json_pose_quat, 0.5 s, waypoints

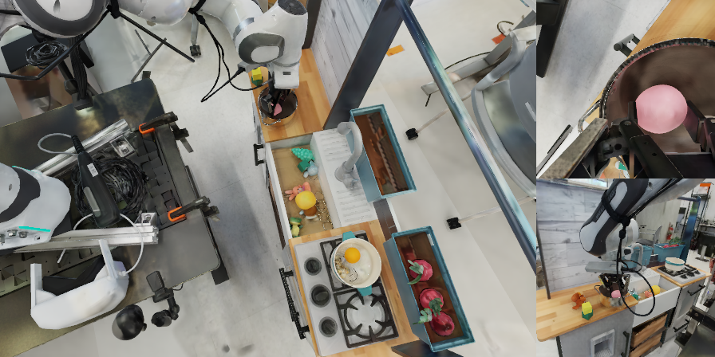R 656 140 42, -16 -14 -98, 85 48 -21, 45. Camera 450 -341 883, 11 30 -95, 93 -35 0
{"arm": {"position": [0.656, 0.140, 0.042], "rotation": [0.037, -0.499, -0.860, 0.101], "gripper": 0.045}}

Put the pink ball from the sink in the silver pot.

{"arm": {"position": [0.660, 0.139, 0.036], "rotation": [0.030, -0.497, -0.861, 0.102], "gripper": 0.005}}
